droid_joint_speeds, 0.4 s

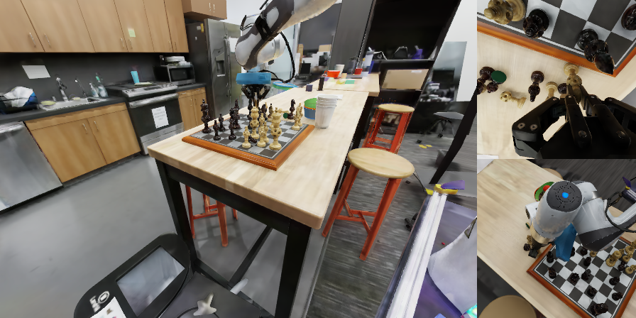R joints -7 40 -10 -77 -8 132 48, 760 -240 70, 17 -26 -95, 85 53 0, 15. Camera 152 424 271, 65 -58 -49, -67 -74 -3

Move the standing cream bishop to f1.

[-0.01, -0.19, 0.03, 0.19, -0.01, -0.37, -0.06, 1.00]
